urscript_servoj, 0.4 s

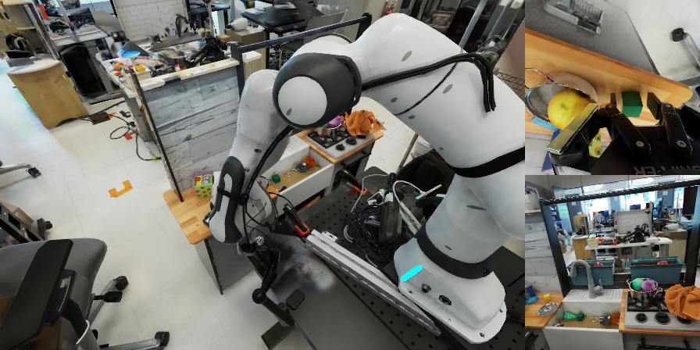R joints 32 62 3 -111 20 198 -13, 540 318 26, 36 17 -92, -42 91 0, 50. Camera -15 472 781, 60 -40 -70, -56 -83 -1
servoj([0.5505, 1.0745, 0.0540, -1.9431, 0.3522, 3.4623, -0.2263])
rq_move(110)

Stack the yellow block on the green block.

servoj([0.5937, 0.9063, 0.0250, -2.0767, 0.4139, 3.4106, -0.1969])
rq_move(111)
